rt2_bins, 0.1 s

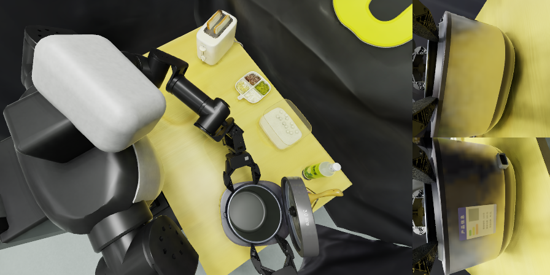R 253 -435 162, 18 86 -47, -97 24 7, 87. L 295 -263 161, -24 -82 -52, 97 -23 -7, 87. Camera 153 -200 979, 15 24 -96, 85 -53 0

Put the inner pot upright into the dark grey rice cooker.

0 128 127 129 128 128 128 21 128 129 128 128 128 128 22
